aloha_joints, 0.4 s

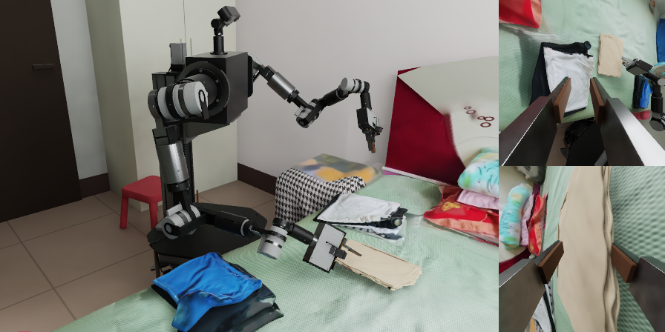R joints 102 -85 -69 -80 45 53 10, 662 -430 52, 80 29 -53, -31 -55 -77, 51. L joints -141 -91 136 -80 -51 80 -31, 715 80 292, 17 -59 -79, -43 -76 48, 22. Torso joints 406. Base. Camera 596 -1600 798, -23 91 -34, 97 24 0
[-2.457, -1.596, 2.375, -1.393, -0.885, 1.390, -0.549, 0.30, 1.779, -1.490, -1.204, -1.405, 0.780, 0.918, 0.167, 0.69, 0.406, 0.000, 0.000, 0.000]

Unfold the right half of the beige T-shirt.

[-2.457, -1.596, 2.375, -1.393, -0.885, 1.390, -0.549, 0.29, 1.759, -1.450, -1.193, -1.441, 0.753, 0.969, 0.185, 0.59, 0.406, 0.000, 0.000, 0.000]
